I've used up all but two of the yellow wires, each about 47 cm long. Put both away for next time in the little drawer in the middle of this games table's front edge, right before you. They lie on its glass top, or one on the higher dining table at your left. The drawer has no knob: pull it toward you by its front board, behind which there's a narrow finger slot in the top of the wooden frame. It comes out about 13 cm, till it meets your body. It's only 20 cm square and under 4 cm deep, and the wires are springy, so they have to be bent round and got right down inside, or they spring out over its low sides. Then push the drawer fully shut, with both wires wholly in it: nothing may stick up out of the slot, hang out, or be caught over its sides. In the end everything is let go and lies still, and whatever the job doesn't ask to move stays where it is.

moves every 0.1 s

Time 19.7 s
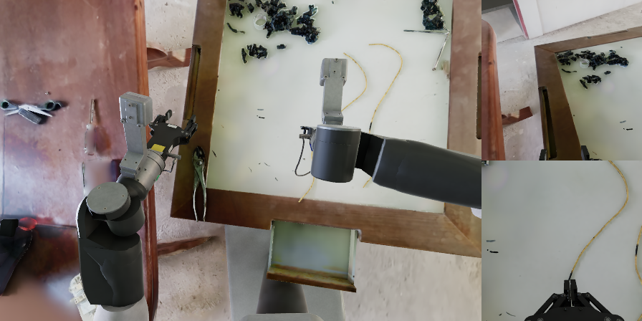C579 R524662284503595530599500488000e594579238 L444646294515566574596509473051e422628169

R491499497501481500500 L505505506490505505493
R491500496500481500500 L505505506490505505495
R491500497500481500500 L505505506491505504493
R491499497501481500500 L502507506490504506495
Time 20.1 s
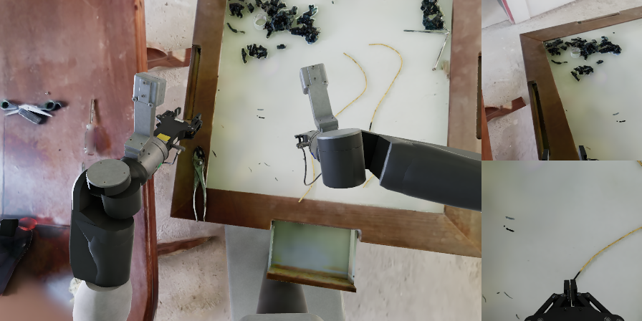C579 R519663283495595530599500517000e595577237 L448648295518575564593508465043e412622181

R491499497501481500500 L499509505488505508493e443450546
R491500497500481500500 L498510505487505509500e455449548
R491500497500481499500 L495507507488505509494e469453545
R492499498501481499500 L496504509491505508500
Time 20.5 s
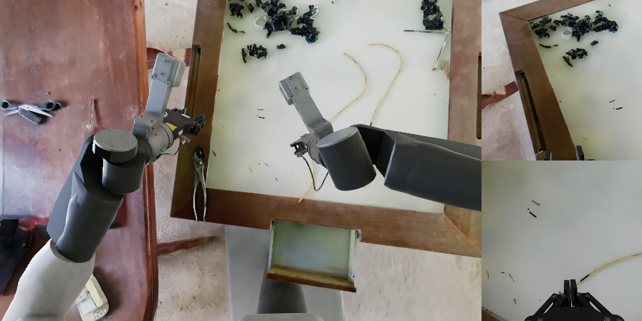C579 R516663281488595528591500541000e596575237 L450652296516585550590508458037e397607196

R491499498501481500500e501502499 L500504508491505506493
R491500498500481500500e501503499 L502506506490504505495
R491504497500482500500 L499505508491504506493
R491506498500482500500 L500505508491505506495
